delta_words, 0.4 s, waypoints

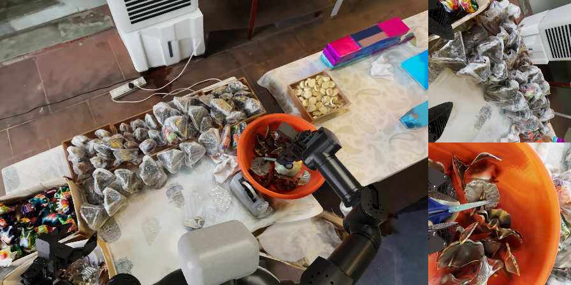R 296 1275 527, -30 94 17, 52 2 85, 32. L -450 1142 203, 25 60 76, 95 0 -31, 92. Camera 1389, 1 91 42, 100 -1 0

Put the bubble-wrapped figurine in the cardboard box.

R left 57 up 37 near 48 tipnear 1 cw 10 tipright 1 open 21
